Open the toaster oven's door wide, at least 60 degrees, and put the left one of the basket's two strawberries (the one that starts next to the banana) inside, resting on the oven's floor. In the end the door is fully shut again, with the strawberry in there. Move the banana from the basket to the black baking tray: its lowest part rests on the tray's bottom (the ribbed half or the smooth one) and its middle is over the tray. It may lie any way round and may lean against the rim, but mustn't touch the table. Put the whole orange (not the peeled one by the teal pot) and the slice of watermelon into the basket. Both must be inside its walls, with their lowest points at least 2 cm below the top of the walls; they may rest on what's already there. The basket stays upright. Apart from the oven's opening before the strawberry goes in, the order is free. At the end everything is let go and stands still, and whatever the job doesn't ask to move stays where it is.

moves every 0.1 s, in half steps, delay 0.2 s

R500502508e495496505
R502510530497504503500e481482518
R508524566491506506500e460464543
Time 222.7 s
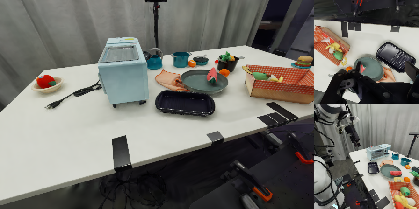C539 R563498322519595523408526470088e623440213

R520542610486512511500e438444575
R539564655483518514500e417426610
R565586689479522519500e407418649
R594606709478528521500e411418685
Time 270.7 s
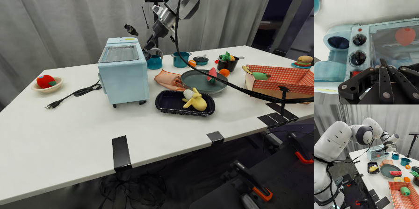C539 R484551427434575497505501400000e579469326

R577442477497494503540
R590422450496492501540
R574432443496492501540
R554446446496492501540
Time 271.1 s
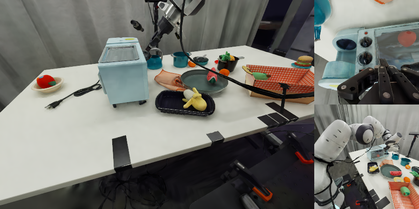C539 R492546431434575499503501400013e582466325

R532470450497492503540
R517488457497492503540
R513496465497494503540
R512496471499494504537
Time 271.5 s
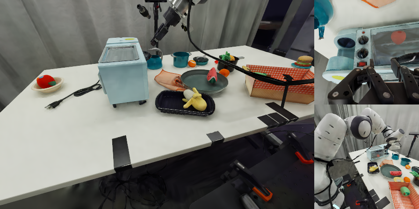C539 R497540428434575498504501400046e585459323

R511490475499496504528
R509490484499496504518
R506490491498498502509
R503494497
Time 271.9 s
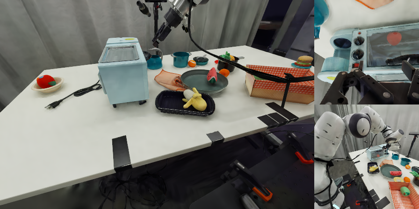C539 R498540424434575496506500400088e586457321

hold
R497504503
R495504503
R495504505
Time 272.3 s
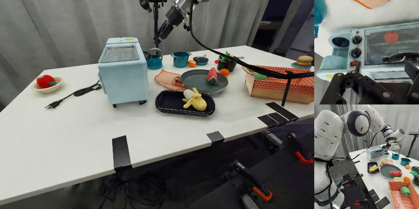C539 R499539423433574495507500400088e587456320

R495502505
R495502505
R495502505
R495502505
R495502505
R497504505e498504502
R505506505497504497500e498504502
R516510507492510493500e502502502
R530514508488516490500e504498499
R549520510484524483500e508494498
R567526508481530478500e511490496
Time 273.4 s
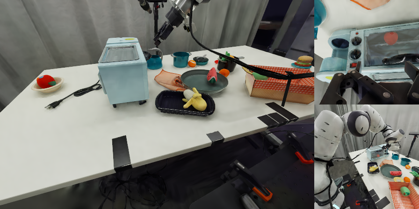C539 R500540423433574495505498400088e587456320

R581532505476534472500e515486493
R595536502473540471500e516482490
R606536500472546467500e520476488
R616534496470550466500e523472483
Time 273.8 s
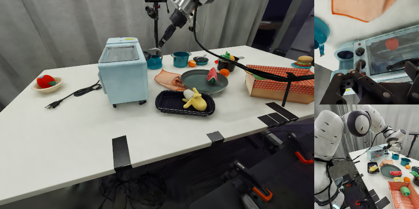C539 R508544426440580496489487402088e588456321

R623530490472556465500e524466478
R628526487472560463500e525462474
R634524484474562463500e525460472
R635520483476566462500e524460470
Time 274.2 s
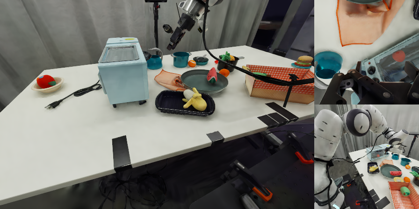C539 R521550427450586497466477409088e590455321

R637520483478568462500e524460470
R637518481482568463500e524460470
R637516479484568463500e524460468
R634512477486568464500e524462468
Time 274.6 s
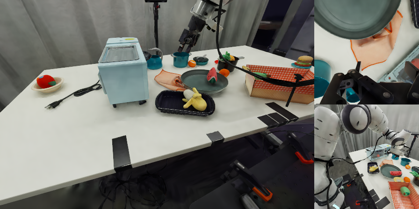C539 R539555427464593497436473428088e593453319

R630508476489568466500e522462469
R624506476493566467500e522464469
R617504475496562470500e520464467
R609502475498558472500e520466469
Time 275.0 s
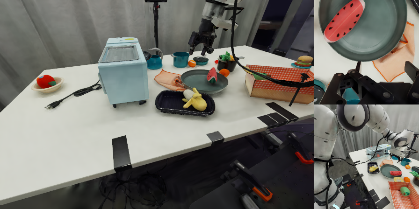C539 R557558425478598497413480455088e596450318

R601498474498554474500e518468470
R591496476501548475500e516470472
R579494479502542479500e515472472
R567494479504536481500e511474475
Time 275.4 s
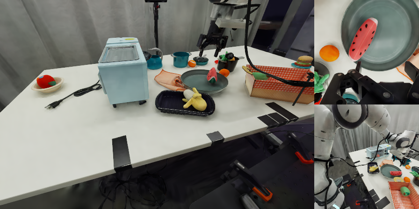C539 R574560423491600497402491484088e598447316

R553492482505528485500e509476476
R540492485505520487500e508480478
R528490488504512491500e506482480
R520490490505508493500
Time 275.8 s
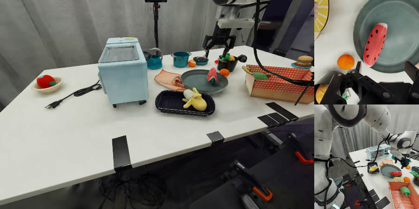C539 R580560422497600498400497499088e599446315

R518490490505504493500
R516490490505504493500
R517490492505504493500
R513490493505502495500
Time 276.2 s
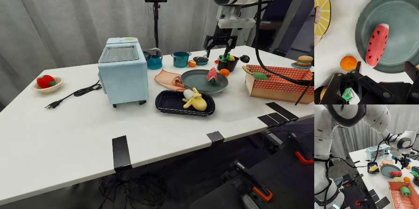C539 R581560421498600498400498500088e599446314

R509494494
R505496495
hold
hold
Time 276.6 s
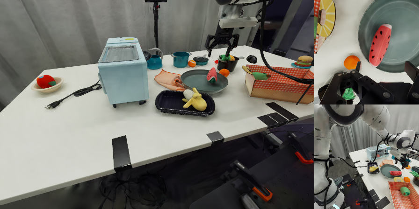C539 R583559420500600500400500501088e600444312

R499502504
R499502504
R497502505
R497502505
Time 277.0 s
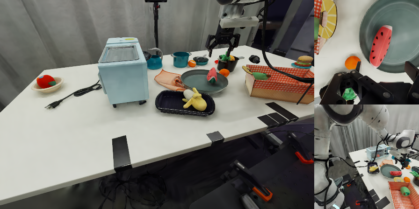C539 R583559420500600500400500502088e600443312

R497502505
R497502505
R497502505
R493504497500516500477
R490504492500532500477
R486514484500544500480
R483522479500550500491
R484548481500536500500
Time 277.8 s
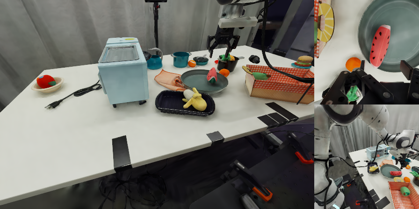C539 R583559420500600500401500510069e600443312

R489568488500524500500
R495586495500512500500
R498596500498508500500
R498594502
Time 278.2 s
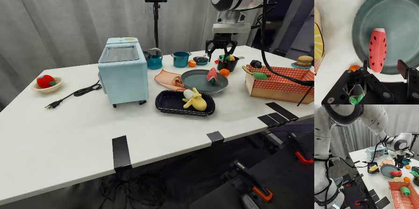C539 R581566418500600500404500527064e599445313

R497588503
R497574503
R496562501
R496544499
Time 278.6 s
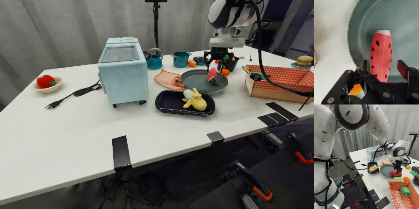C539 R581578417501600500404501528064e598449318

R496530499
R496516499
R496506499
R496502499500502502460
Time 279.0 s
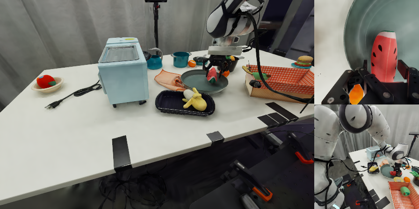C539 R581585417501600500404501528064e597452320

R496502499500502502460
R496502499500502502460
R495502497500502502460
R497502497500502500460
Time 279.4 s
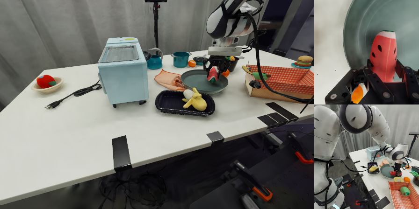C539 R581585417501600500404501528046e597453321

R497502497500502500460
R497502497500500500460
hold
hold
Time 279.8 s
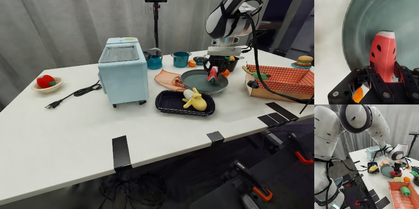C539 R581585417500600500404500530040e596453320

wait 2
R502472498
R502442498
R503414497
R505392493
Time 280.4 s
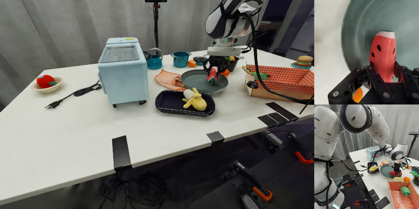C539 R581585417500600501405500530040e596452320

R515384484
R524384477
R534390470
R543398464
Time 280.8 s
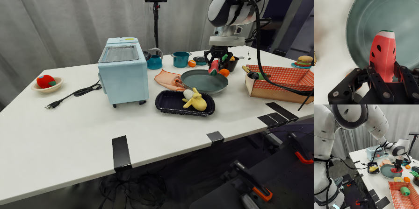C539 R581573419500600502405499530040e597447315

R552404458
R558408457
R568416453
R573422450496496501490
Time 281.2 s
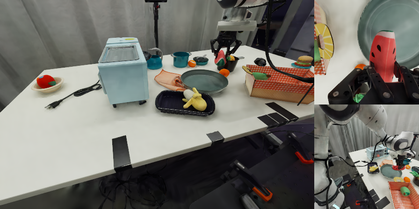C539 R586559416500600502405500530040e600441308

R580434446496496501490
R584444443496496501490
R585456441496496501490
R587466438496494501490
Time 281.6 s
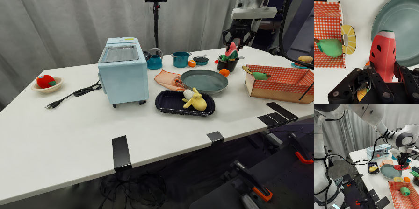C539 R596550412500600502404499529040e603436301

R587474438496494501490
R587480440496494501490
R588482442498494500490
R586484445498494500490
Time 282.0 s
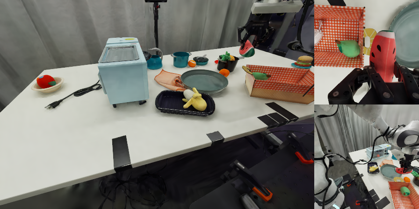C539 R609547405500600501404500527040e607432295

R587484447
R587484449500494500490
R588484451502494500490
R588484452502494500490
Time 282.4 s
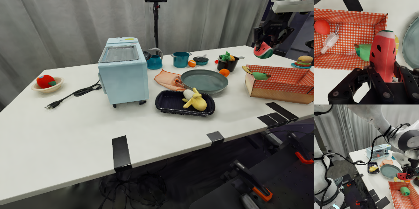C539 R624547397500600499403500524040e610430290

R588486454502494500490
R588486454502494500490
R563486468
R555496472
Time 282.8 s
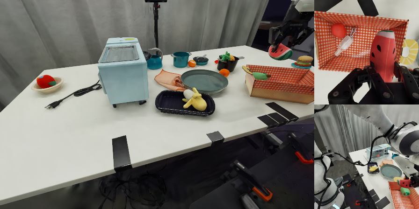C539 R637547390499600499403500522039e613428286

R546504478503496497490
R547510480503496497490
R535506484
R528508490
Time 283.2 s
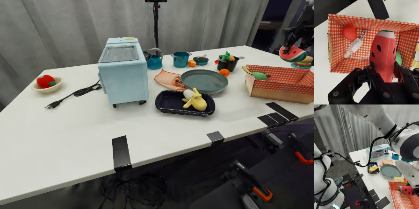C539 R643548387499600499402499521039e614428284

R520510496
R516514499
R516516501
R517516503
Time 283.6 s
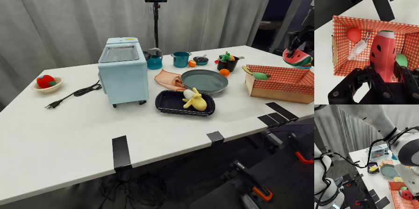C539 R646551384499600500402500521039e615428284

R517516504
R517516504
R518514506
R516510507
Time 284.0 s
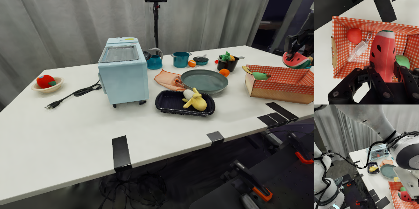C539 R647553383500600500402500520039e615428285

R514504507
R512500508
R512496508
R512496508
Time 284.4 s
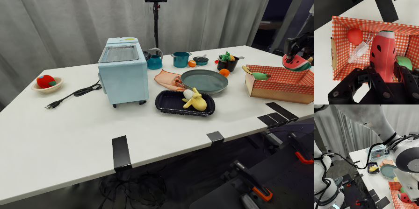C539 R648555383500600500402500520039e615429286

R512496508
R510496508
R506496507
R502496508
R499498506
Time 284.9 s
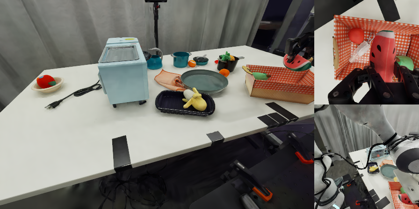C539 R649555383500600500402500520039e615429286

R499498504
hold
hold
hold
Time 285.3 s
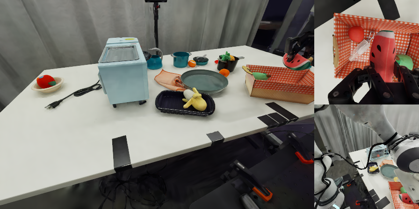C539 R649555384500600501402500520039e615429287

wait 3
R502524502
R503550505
R504574507
R502590510
R500596508
R499594506
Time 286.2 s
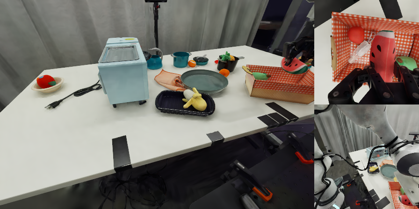C539 R649562385500600499402500520039e616431292

R501586504
R500576502
R500564500
R498556498
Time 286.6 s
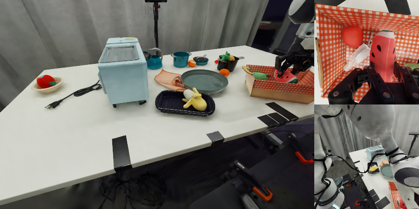C539 R649576385500600499402501520039e616435300

R497540497
R497526497
R497512497504498501520
R498504498504498501520
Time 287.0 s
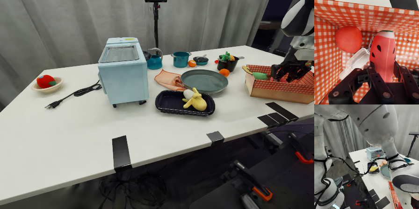C539 R649583385500600498402501520039e617438305

R498500498504498501520
R500498498504500499514
hold
hold
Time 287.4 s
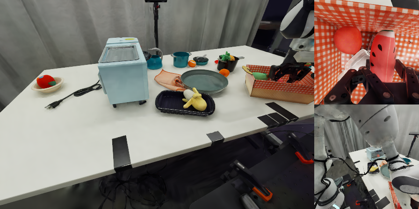C539 R649584384500600498402500520057e617439306

R497498497
R497498495
R497498495
R495496497
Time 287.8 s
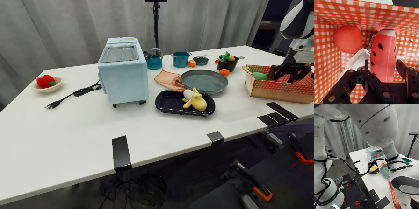C539 R650584385500600500402500520060e617439306

R495494497
R496494499
R496466499
R496438499
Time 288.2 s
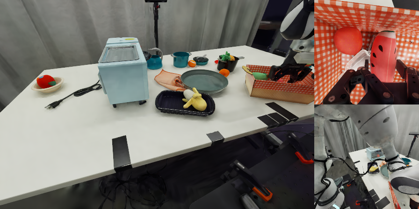C539 R649584384500600500402500520060e617438305

R498412498
R498398492
R501392487496500499514
R503394485493500497514
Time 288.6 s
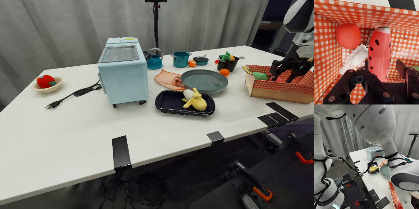C539 R648575386499600503402499520060e616435299

R496400491495504495511
R487404499497508495500
R470420513500516490500
R456436524503522487500
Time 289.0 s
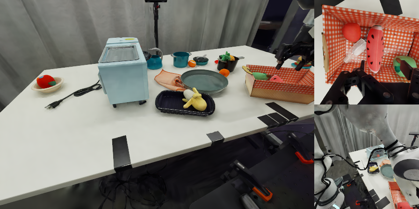C539 R647560387499600504402498519074e615430290

R442460535505526485500
R433480541507528484500
R432494547510530481500
R434500553512530481500
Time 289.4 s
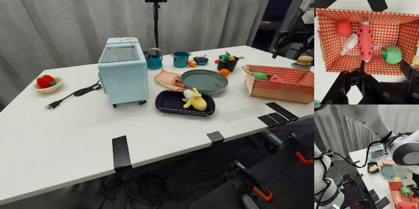C539 R639551391503600508404500527074e613428285

R436504555514530481500
R437508559514532481500
R438510562516532480500
R437512567516532480500
